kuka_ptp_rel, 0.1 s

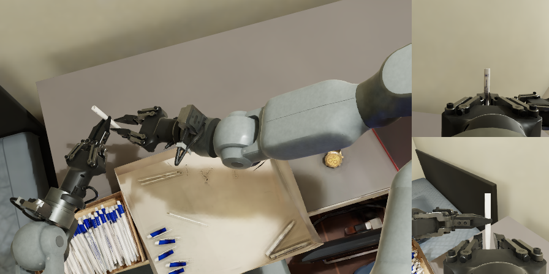R joints 29 54 -106 103 92 16 11, 509 58 201, 48 72 -50, 80 -59 -8, 22. L joints 68 -70 -22 -95 -40 13 28, 519 73 223, 76 -65 -4, -54 -67 50, 9. Camera 152 -24 1248, 25 -8 -96, -32 -95 0

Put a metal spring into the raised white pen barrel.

R: PTP_REL {A1 1.04, A2 -1.56, A3 -0.67, A4 1.56, A5 -0.50, A6 -0.14, A7 -0.12}
R: GRIP(21.2)
L: GRIP(0.0)
